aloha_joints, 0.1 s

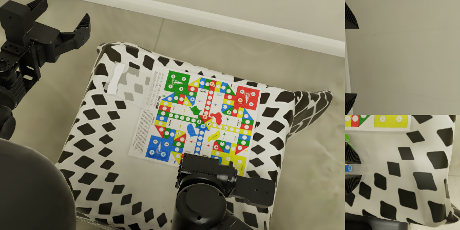R joints -19 -32 69 -104 -136 -60 -65, 273 -147 19, 0 0 -100, -100 -6 0, 17. L joints -1 10 -5 -89 8 10 -3, 578 218 184, 95 -14 -27, -15 -99 0, 94. Camera 95 -131 967, 35 9 -93, 25 -97 0
[-0.018, 0.174, -0.092, -1.552, 0.142, 0.178, -0.054, 1.00, -0.332, -0.564, 1.210, -1.823, -2.374, -1.048, -1.140, 0.18]

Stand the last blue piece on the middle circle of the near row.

[-0.018, 0.174, -0.092, -1.552, 0.142, 0.178, -0.054, 1.00, -0.331, -0.559, 1.209, -1.814, -2.376, -1.044, -1.136, 0.12]
